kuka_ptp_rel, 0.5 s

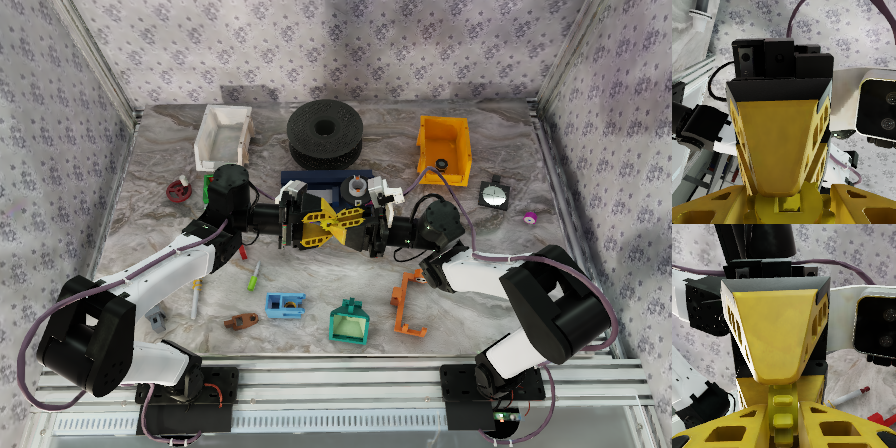R joints 32 87 30 69 -54 33, 235 0 242, 7 99 11, 91 -2 -41, 10. L joints -28 79 43 22 66 -101, 235 15 248, -5 -99 -11, 40 -12 91, 32. Camera -161 -6 947, 49 1 -87, -1 -100 -1

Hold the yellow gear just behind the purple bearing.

R: PTP_REL {A1 -0.22, A2 -1.14, A3 0.10, A4 -2.18, A5 0.06, A6 -0.80}
R: GRIP(24.5)
L: GRIP(20.0)
